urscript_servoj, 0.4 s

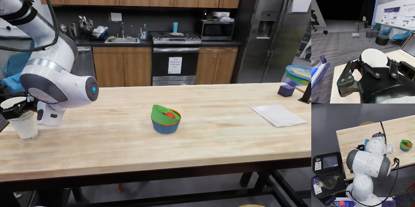R joints -36 -2 14 -145 68 98 31, 424 74 130, 14 93 -33, 99 -14 3, 78. Camera -65 -459 459, 87 8 -49, 11 -99 2
servoj([-0.6335, -0.0286, 0.2365, -2.5360, 1.1918, 1.7057, 0.5410])
rq_move(29)

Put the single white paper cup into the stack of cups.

servoj([-0.6333, -0.0085, 0.2433, -2.5248, 1.1972, 1.7075, 0.5198])
rq_move(31)
